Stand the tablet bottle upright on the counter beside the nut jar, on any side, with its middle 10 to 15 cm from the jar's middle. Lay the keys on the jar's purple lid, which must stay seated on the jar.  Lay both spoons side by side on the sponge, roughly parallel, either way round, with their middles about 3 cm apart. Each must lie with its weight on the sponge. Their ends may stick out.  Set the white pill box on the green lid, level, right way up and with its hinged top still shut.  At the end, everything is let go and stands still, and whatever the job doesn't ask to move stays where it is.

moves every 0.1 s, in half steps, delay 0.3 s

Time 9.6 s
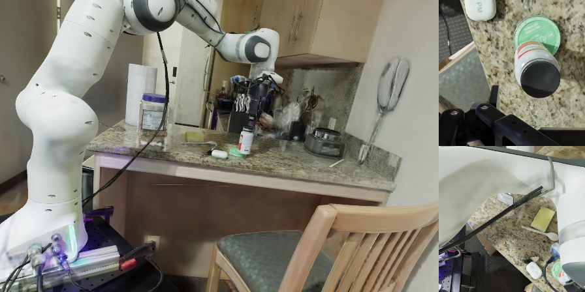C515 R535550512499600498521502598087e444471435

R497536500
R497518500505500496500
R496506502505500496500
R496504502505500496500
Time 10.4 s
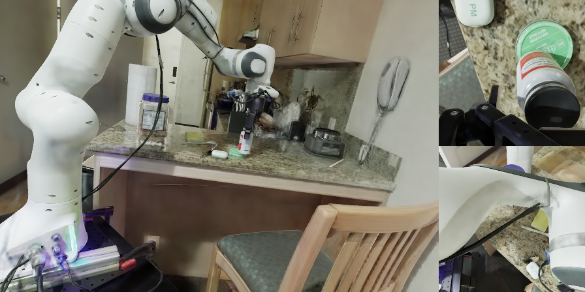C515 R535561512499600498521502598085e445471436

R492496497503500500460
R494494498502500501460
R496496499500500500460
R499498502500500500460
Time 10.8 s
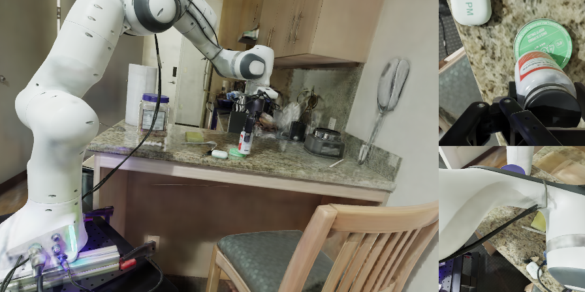C515 R535562512500600499521501598054e444471436

R500498503500500500460
hold
hold
hold
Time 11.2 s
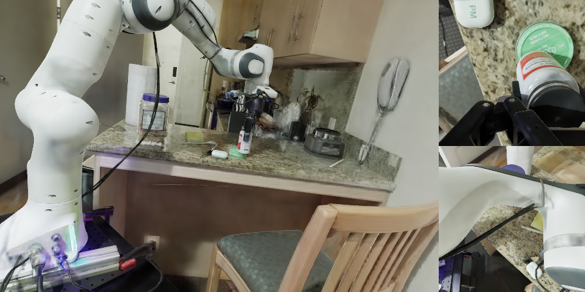C515 R534561511500600499521501598051e443470435

hold
R499472502
R496444502
R458422505500504500490
R418408502499510502490
R394426502498512503490
R384450495496512502490
R386474489496512502490
R415492482494508501490
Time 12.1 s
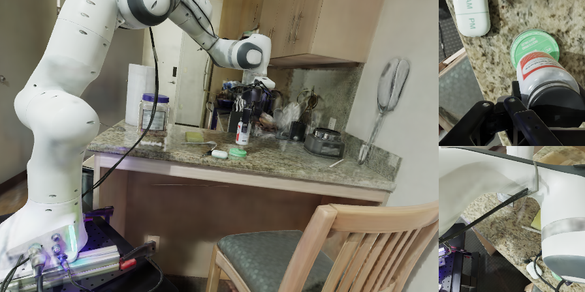C515 R527549514501600502525498597051e439466432

R418502482494508501490
R418506484496510502490
R409508488497512500490
R429504490498508499490
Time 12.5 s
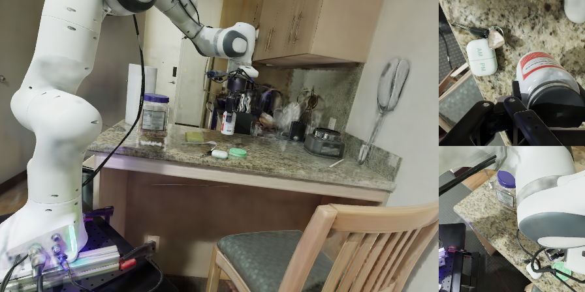C515 R514546515500600501529499596051e432462427

R425506492500508497490
R422508492500510497490
R414512494500512497490
R431510494500508497490
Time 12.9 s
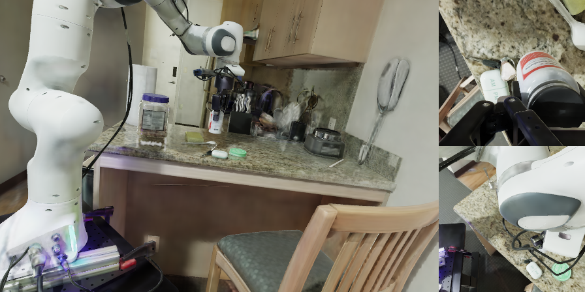C515 R500546515499600500534501594051e427459422

R429512494500508497490
R427512493500510497490
R416516495500512497490
R433512495500508497490
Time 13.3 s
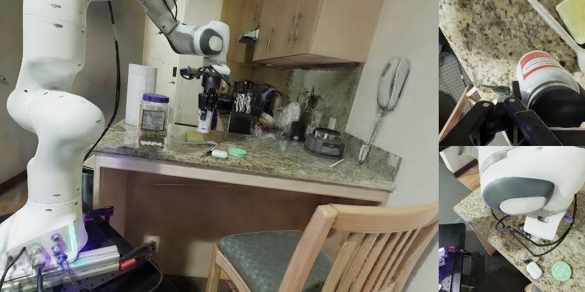C515 R490548516499600499539501592051e423457419

R430512495501508498490
R429512494501510498490
R419514497501512498490
R435510496501508498490
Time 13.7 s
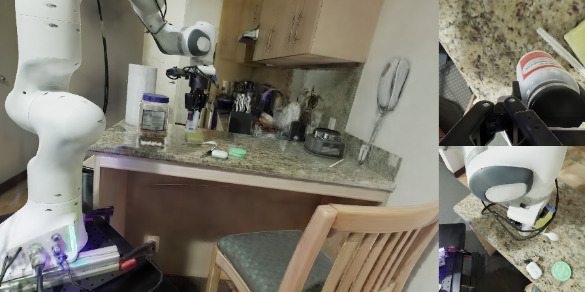C515 R476550516499600499543501590051e419456415

R431516498501508498490
R433520498501510498490
R432526499501510498490
R437524500501508498490
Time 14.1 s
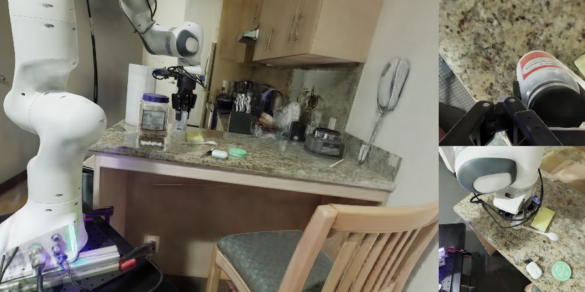C515 R465552517500600499547501588051e416455412

R455528498500506500490
R472530498
R487530498
R493528500
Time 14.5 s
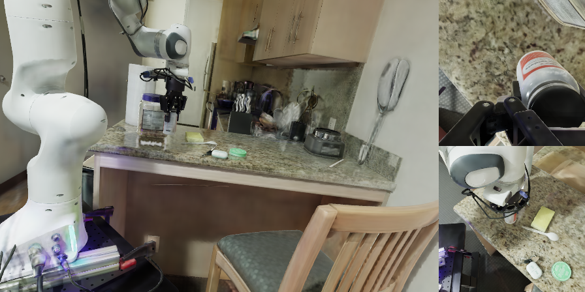C515 R456556517500600499551501586051e414455410

R493524503502502501490
R492522504
R492522504
R491522506
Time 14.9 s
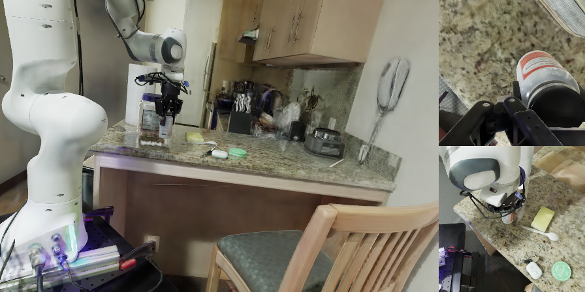C515 R453560516500600498552501585051e413455410

R493520507502502501490
R494516508
R497510508
R499508509
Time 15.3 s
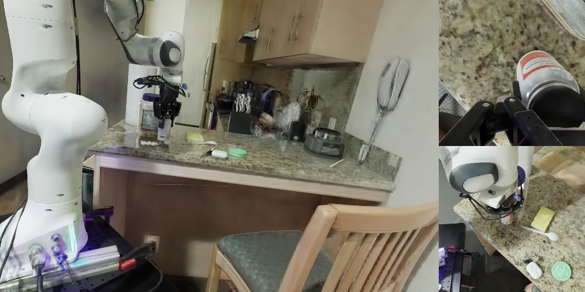C515 R452563516500600499552501585051e413455410

R499506509
R499504509
R500504507
R500506507
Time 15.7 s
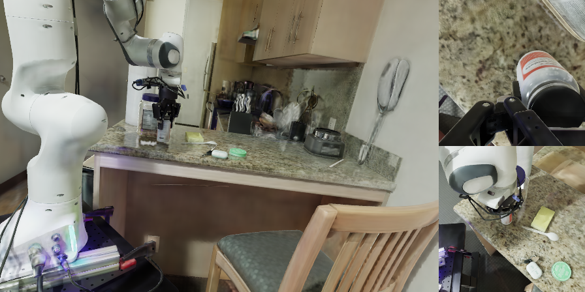C515 R452564516501600499553500585051e413455410

R500504507
R500504507
R499500504
R499498504
R499496504
R500496503
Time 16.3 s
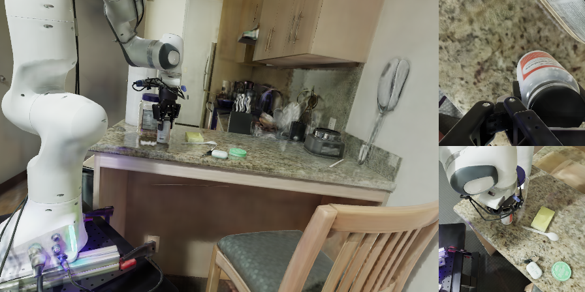C515 R452565516500600499553500585051e413455411

hold
hold
hold
hold
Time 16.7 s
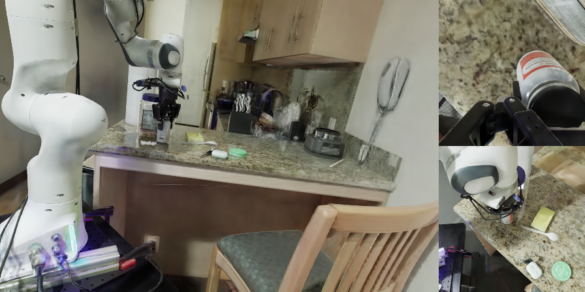C515 R451564517500600500553500585051e413455411

R501500498497500500528
R501500498498500499528
R500500497498500499528
R500500497497500500521
R499500494497500500512
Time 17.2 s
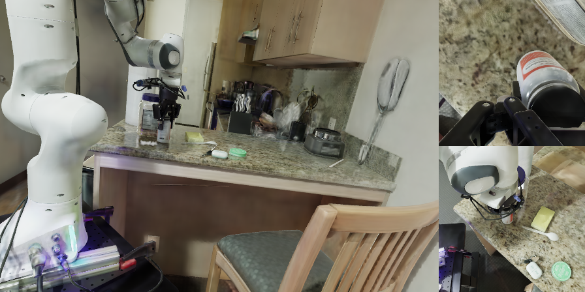C515 R452564517500600500553500585057e413455411

R501500496
hold
hold
hold
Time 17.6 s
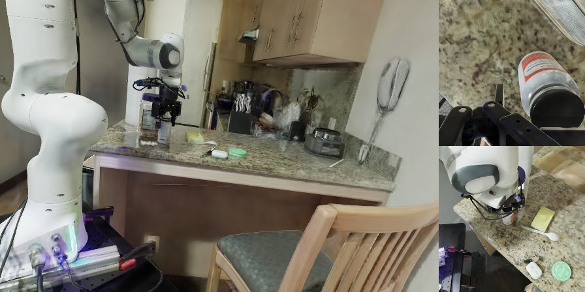C515 R451564517500600499553501585078e414455411

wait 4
R501474498
R503448500
R525412493501494498500
R546386483503490500500
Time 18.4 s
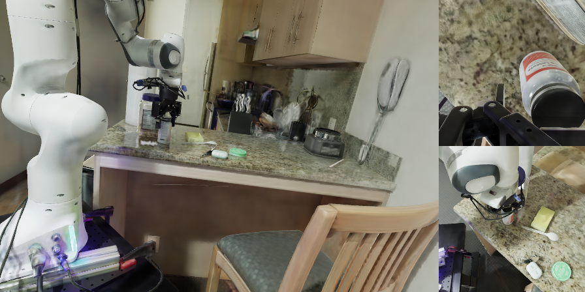C515 R451564517500600499553501585078e414455411

R569402470503484500500
R587428463503480500500
R593458460501476498500
R568482469500480497500
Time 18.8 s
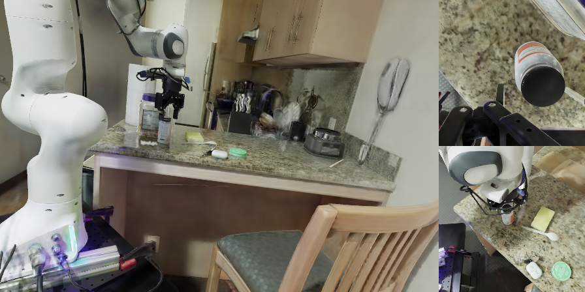C515 R455554517499600498552502585078e413455410

R567498471500480497500
R570510473500478497500
R585516469500476497500
R571514479500480497500
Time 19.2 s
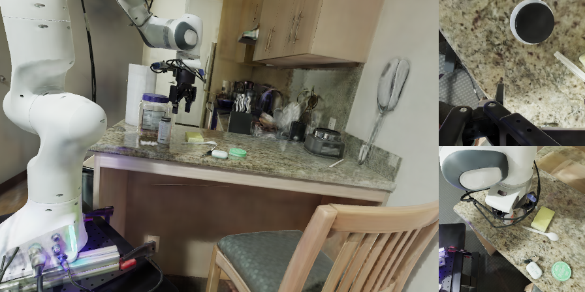C515 R467546512499600500546501589078e414455407

R576522482501480498495
R579528484502480497495
R589534481502478497500
R572528487503482495500
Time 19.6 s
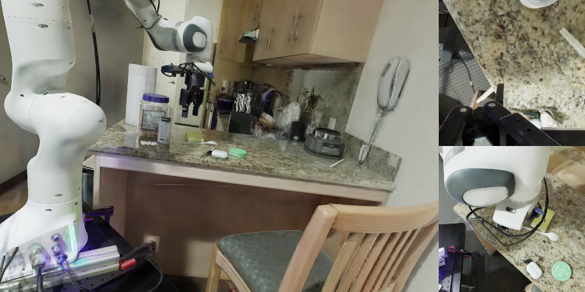C515 R477548507498600498538502593077e416455408

R575530487503480495500
R580532487503478495500
R589536484503476495500
R572530487502482497500
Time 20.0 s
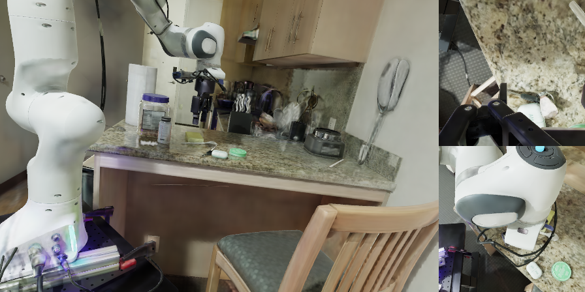C515 R487553504498600498531502595073e419456411

R575532487502482497500
R576532489502480497500
R577532490503480495500
R572530491505482496500
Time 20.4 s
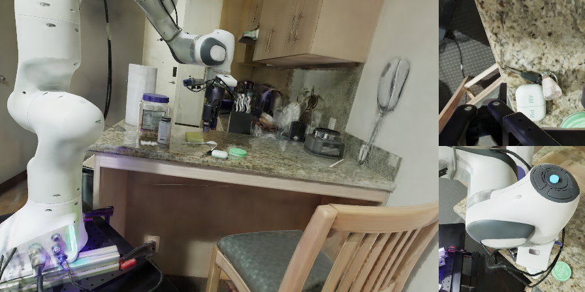C515 R497557500498600498523503597073e423457414

R563526493504484498495
R554522496504486498495
R544518499506486499500
R538514502507488497500
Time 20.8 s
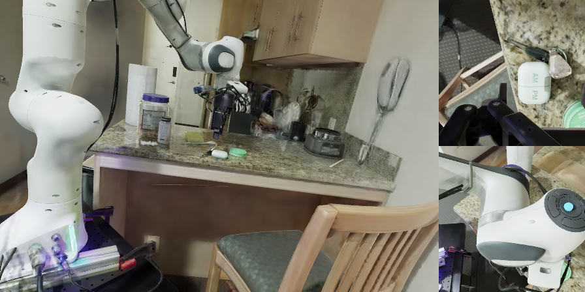C515 R506561498499600497517503598072e426458417

R531512505507490497500
R528510505507492497500
R528510505506492499500
R528510505507492500500
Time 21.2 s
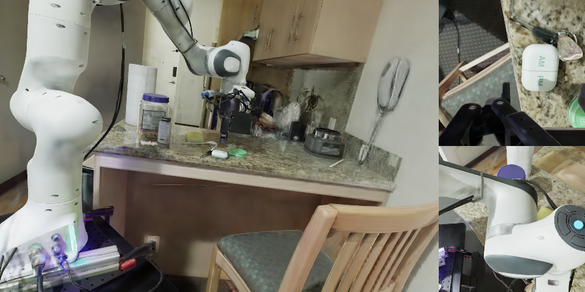C515 R511564496500600496513504599068e428459419

R528510502507492500500
R522508503506492499500
R518506505507494497500
R513502509507494497500
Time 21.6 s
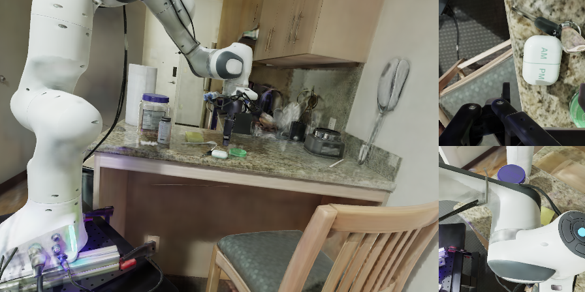C515 R514565496500600496511504599068e430459421

R511502508507496497500
R510500507506496499500
R510502507506496499500
R508502506506496499500
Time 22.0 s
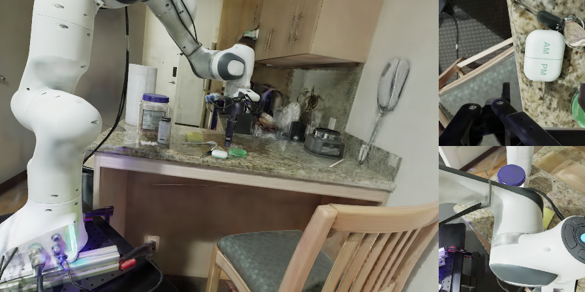C515 R515565495500600496510504599068e430460421

R505502503
hold
R496502502
R494500501
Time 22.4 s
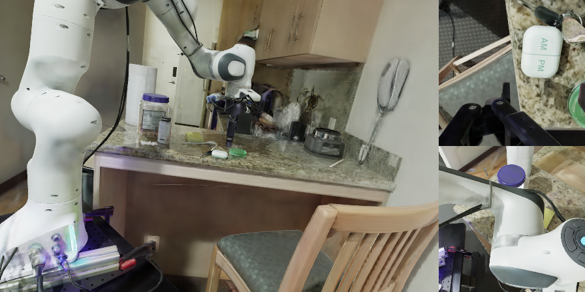C515 R517565496500600498508501600068e431460421

R494500501
hold
hold
hold
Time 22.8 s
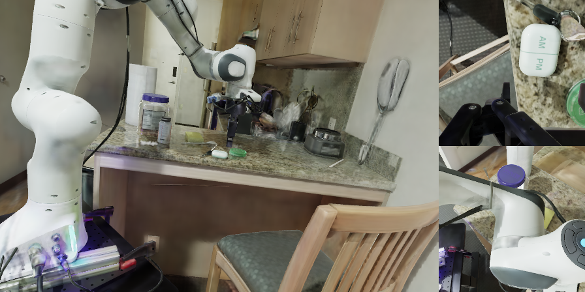C515 R517566496500600499508501600068e431460421

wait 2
R488520499500508500500
R480534501500514500500
R477542501500518500500
R479544502500516500500
R486538502500510500500
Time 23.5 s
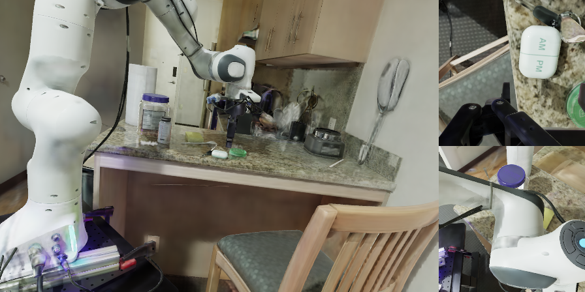C515 R516567496500600499509501600068e431460421

R491532503498508499500
R493526503
R494524505
R495522507
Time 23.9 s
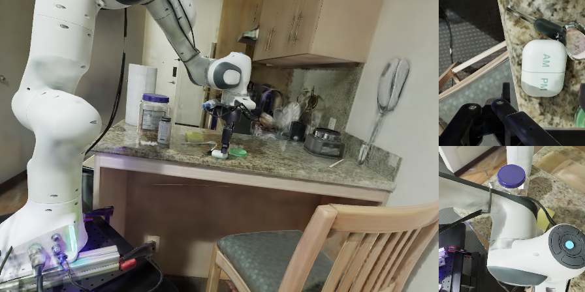C515 R513573496500600500513500599068e431460422

R495522507
R495520507
R497514505
R497510505
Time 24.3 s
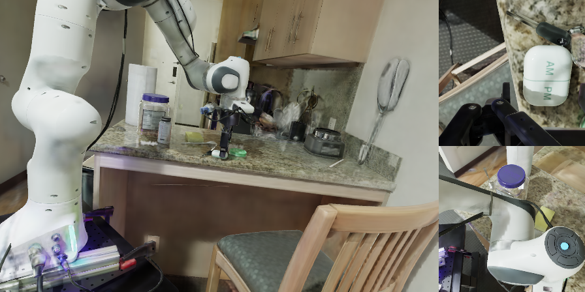C515 R513576496500600499514501599068e431460423

R498504506
R498502506
R498502506
R498502506
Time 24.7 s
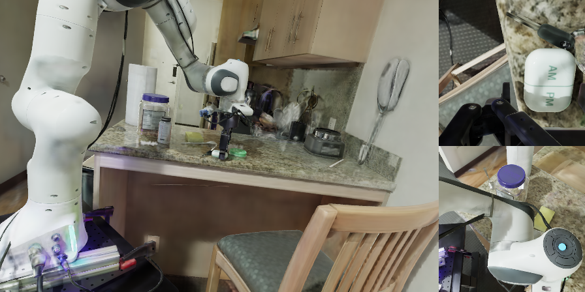C515 R513578496500600499514501599068e432461423

R498502506
R499502504
hold
R504500498
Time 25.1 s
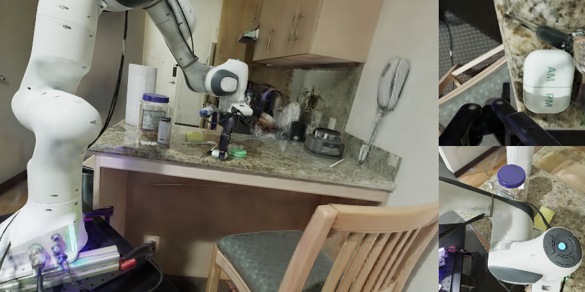C515 R512578496500600499515501599068e432461423

R505500496
R504498498
hold
hold
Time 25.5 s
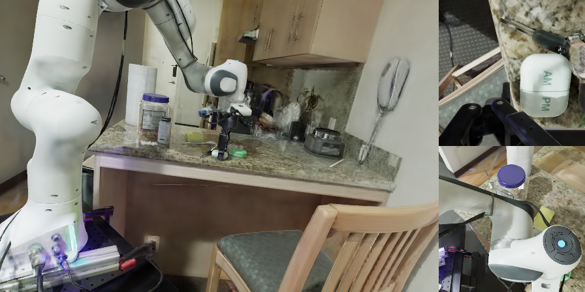C515 R512579497500600499516501599068e432461424

hold
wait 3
R503500500500498500460
R501500498500498500460
R501500498500498500460
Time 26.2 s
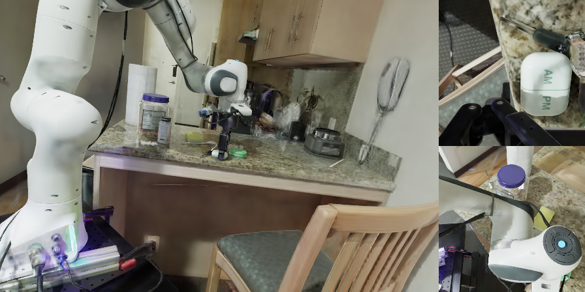C515 R512578497500600499516501599068e432461424

R501500498500498500460
R501500498500498500460
R501502498500498500460
R501502498500498500460
